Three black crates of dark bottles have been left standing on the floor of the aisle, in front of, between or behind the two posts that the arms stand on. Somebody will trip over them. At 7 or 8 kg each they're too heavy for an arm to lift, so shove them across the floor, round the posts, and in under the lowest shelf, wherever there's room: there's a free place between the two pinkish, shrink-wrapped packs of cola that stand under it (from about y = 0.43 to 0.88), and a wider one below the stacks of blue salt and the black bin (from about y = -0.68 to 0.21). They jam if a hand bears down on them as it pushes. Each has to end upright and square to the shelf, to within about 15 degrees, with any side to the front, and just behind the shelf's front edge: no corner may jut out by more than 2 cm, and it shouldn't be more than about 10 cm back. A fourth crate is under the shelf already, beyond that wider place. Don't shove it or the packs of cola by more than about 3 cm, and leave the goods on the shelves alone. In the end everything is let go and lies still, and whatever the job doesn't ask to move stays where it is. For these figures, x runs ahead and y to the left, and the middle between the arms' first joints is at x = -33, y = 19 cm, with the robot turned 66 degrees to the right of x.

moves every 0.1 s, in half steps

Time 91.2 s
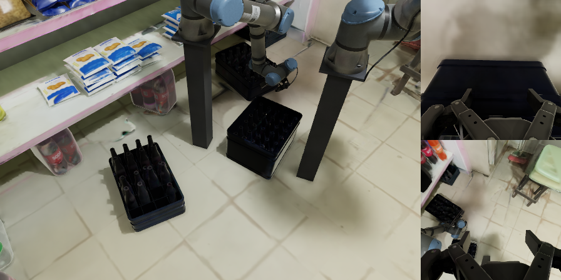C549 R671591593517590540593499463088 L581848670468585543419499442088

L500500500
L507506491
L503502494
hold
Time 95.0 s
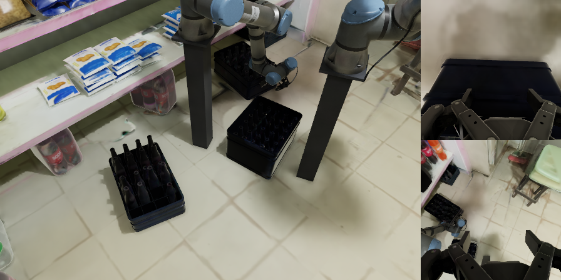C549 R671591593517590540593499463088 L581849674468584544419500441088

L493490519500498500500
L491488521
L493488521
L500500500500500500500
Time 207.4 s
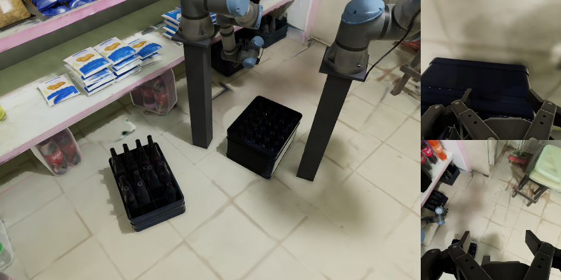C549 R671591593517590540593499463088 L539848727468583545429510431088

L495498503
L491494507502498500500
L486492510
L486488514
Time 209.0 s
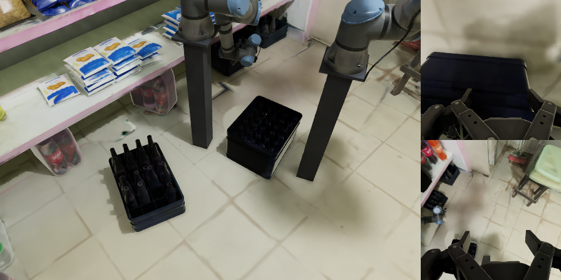C549 R671591593517590540593499463088 L535845729468584545429510431088

L508508489
L505504495
L506510503502500500500
L513518508504498499500
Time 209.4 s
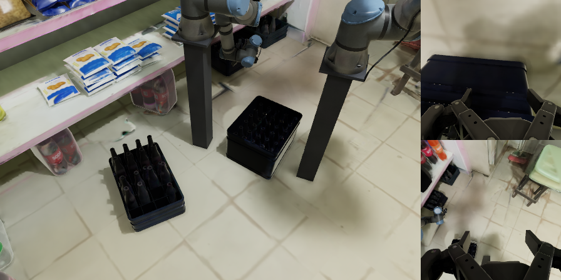C549 R671591593517590540593499463088 L537847729468583545429510431088

L519526511
L513520506
L501508506
L491496507502500500500
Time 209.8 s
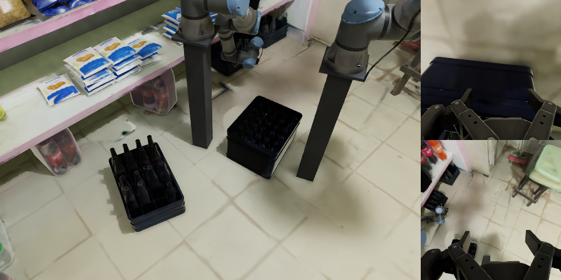C549 R671591593517590540593499463088 L538849730468583546429511430088

L486492510
L488488514
L488488514
L488488514
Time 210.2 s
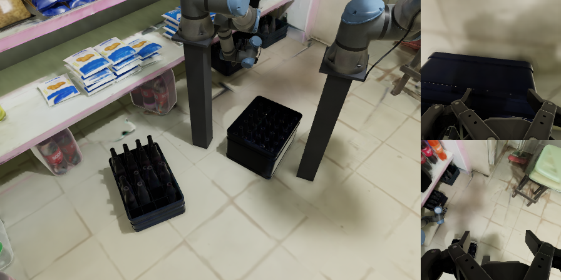C549 R671591593517590540593499463088 L536848732468582547429512430088

L492492511
L490490513
L487488516
L485486518
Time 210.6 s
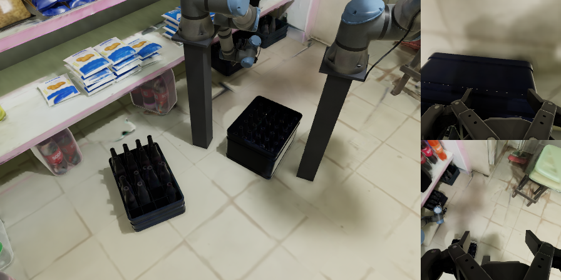C549 R671591593517590540593499463088 L536848732469583546429511431088

L483484520
L500500500500500500500
L500500500
L509504491
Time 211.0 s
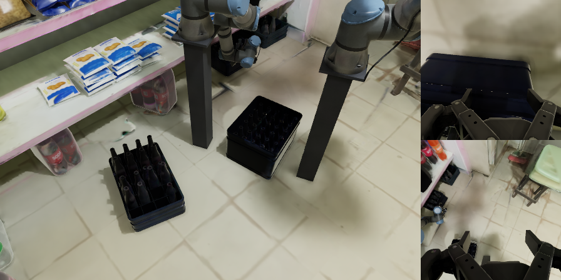C549 R671591593517590540593499463088 L536848731468583546429511431088

L511504496
L505506493
hold
L493498503
L489494506502500500500
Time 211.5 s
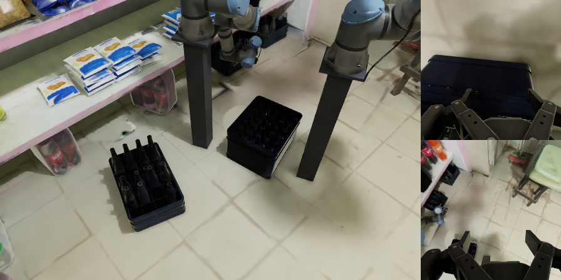C549 R671591593517590540593499463088 L536848731468583546429511431088

L486490512
L490488515
L492492511
L490490513
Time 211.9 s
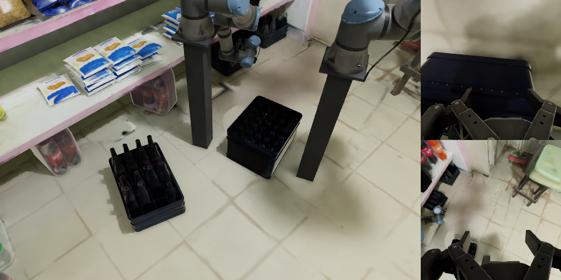C549 R671591593517590540593499463088 L535848732469583547428511431088

L488488514
L485486516
L483486520
L500500500500500500500
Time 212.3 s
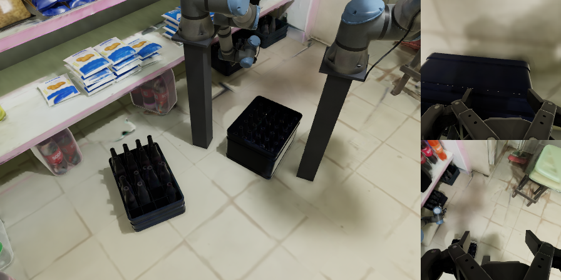C549 R671591593517590540593499463088 L534848731469583546428511431088

L500500500
L505500493
L501502496
hold
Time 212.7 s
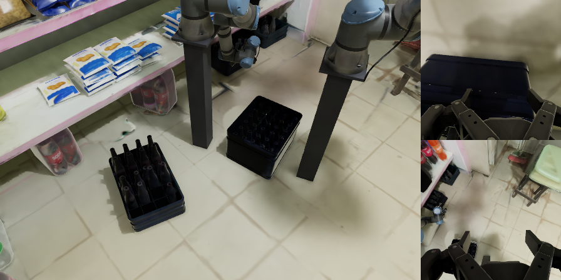C549 R671591593517590540593499463088 L535848731469583546428511431088

L511502510
L517510509502498500500
L521510511
L505504509
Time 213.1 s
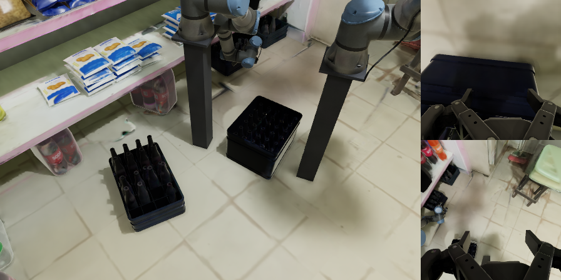C549 R671591593517590540593499463088 L537849733468582547429512431088

L495496509
L486492510
L490488515
L492490513
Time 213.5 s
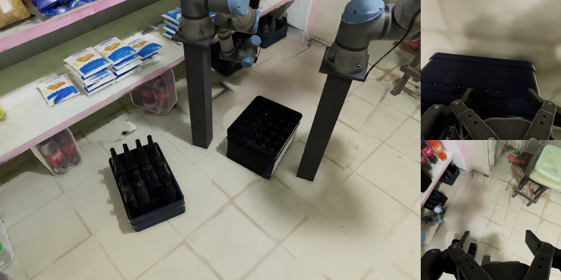C549 R671591593517590540593499463088 L536848734469583546428511431088

L490490515
L487488516
L485486518
L482484522
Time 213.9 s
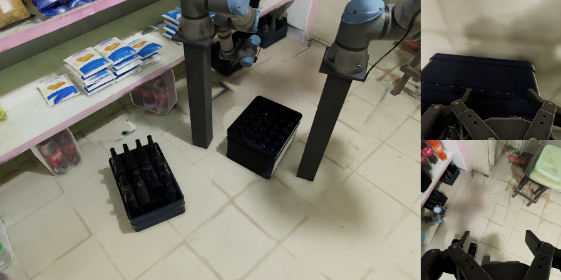C549 R671591593517590540593499463088 L536848733469583546428511431088

L500500500500500500500
L500500500
L510506485
L511504496
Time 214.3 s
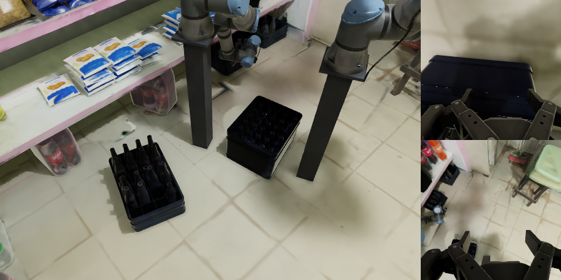C549 R671591593517590540593499463088 L536849732469583546428511432088

L500500500502498500500
L491494507504498501500
L486492510
L488490514
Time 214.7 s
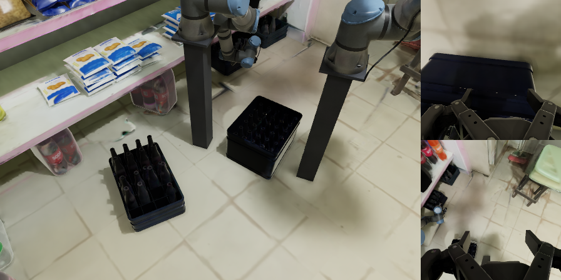C549 R671591593517590540593499463088 L535848733468582547429512431088

L490494511
L494490511
L492490513
L490488515
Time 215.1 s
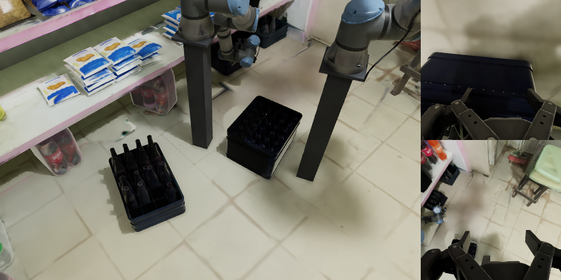C549 R671591593517590540593499463088 L535848733469583547428511431088

L487486518
L485484520
L500500500500500500500
L500500500
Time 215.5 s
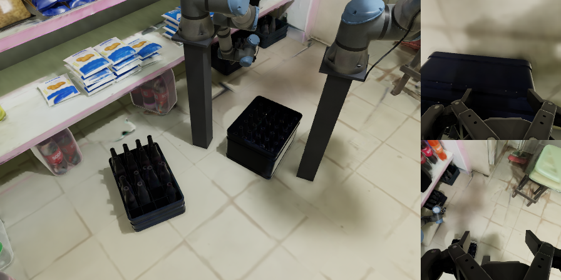C549 R671591593517590540593499463088 L534847733469583546428511431088

L512510476
L512506488
L505506493
hold
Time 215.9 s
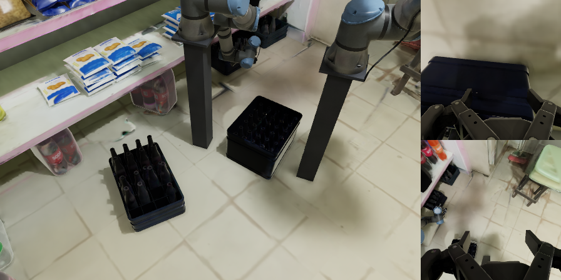C549 R671591593517590540593499463088 L535848731469583547428511432088

hold
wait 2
L495496503502500502500
L491494509504498503500
L488490512
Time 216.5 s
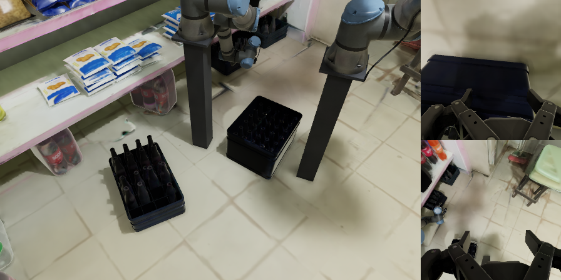C549 R671591593517590540593499463088 L535848732468582547428511431088

L488490514
L486490512
L489486517
L492490513
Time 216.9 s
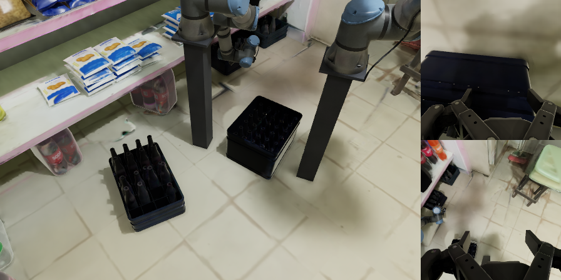C549 R671591593517590540593499463088 L533847733468582547428511431088

L492490515
L489486517
L487486518
L500500500500500500500
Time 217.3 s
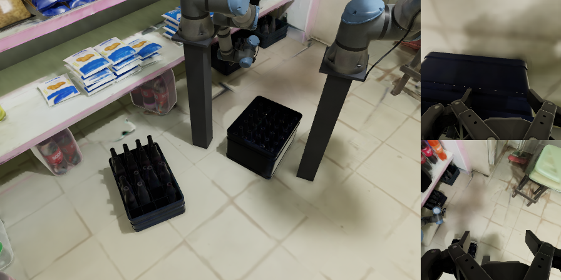C549 R671591593517590540593499463088 L532847732468582547428511431088

L500500500
L509504493
L508502499
L514510500
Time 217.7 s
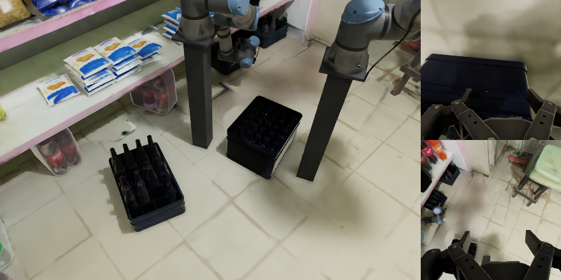C549 R671591593517590540593499463088 L533848732468582547428511431088

L517512511502500500500
L520514513
L506506511
L495496509
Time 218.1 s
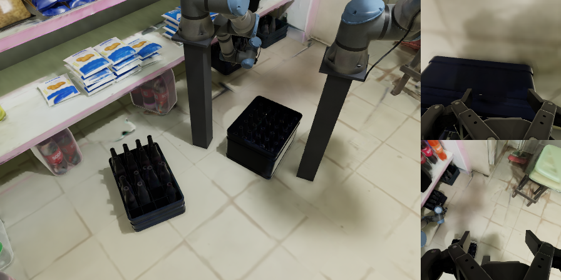C549 R671591593517590540593499463088 L536850733468582547428511432088

L488490512
L487486516
L489486519
L487488516
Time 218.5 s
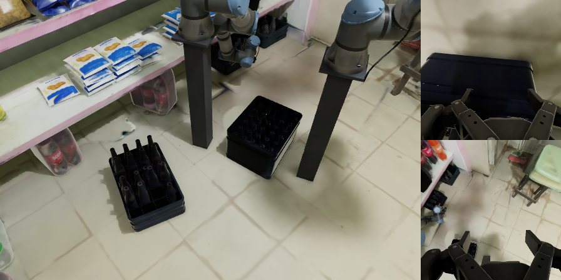C549 R671591593517590540593499463088 L534849735468582547428511432088

L490488515
L487486518
L484484524504498501500
L500500500500500500500
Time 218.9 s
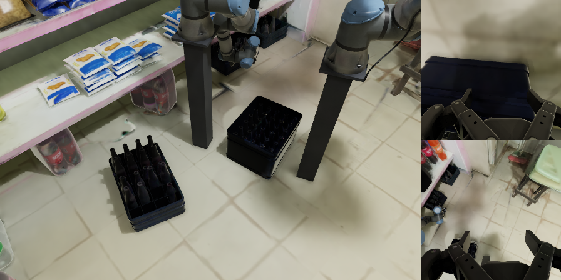C549 R671591593517590540593499463088 L534849733468583546428510432088

L500500500500500500500
L497506491
L500508486
L501496504
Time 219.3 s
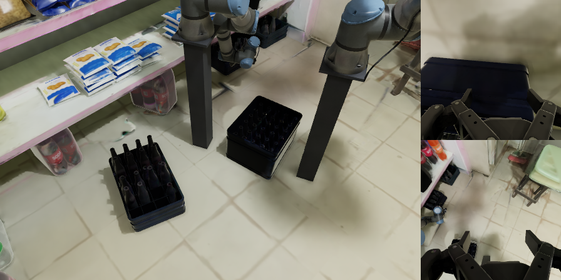C549 R671591593517590540593499463088 L534850732468583546428510432088

L501496504
L511494510504500499500
L520490517507498497500
L518492515506498499500
